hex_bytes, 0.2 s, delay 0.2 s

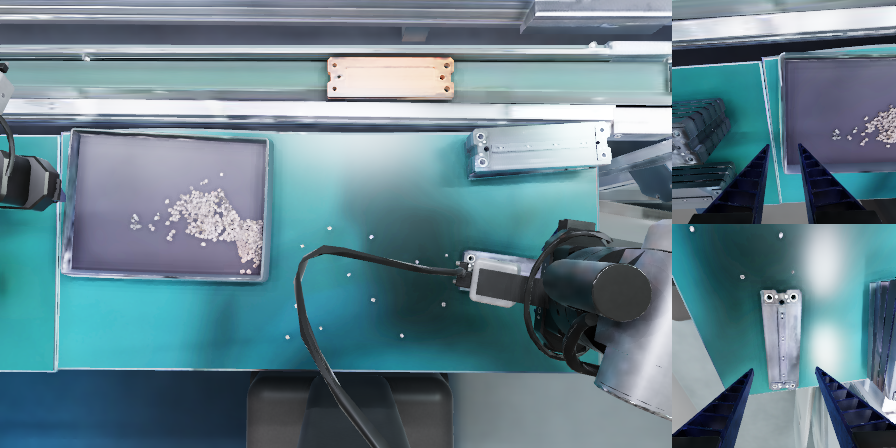R 236 631 -40, 0 100 1, 14 -1 99, 72. L -357 631 61, 0 100 1, 100 0 -5, 34. Camera 704, -1 100 4, 100 1 0

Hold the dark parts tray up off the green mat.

80180A89D7F38027FF50780C80188780280C801ACB
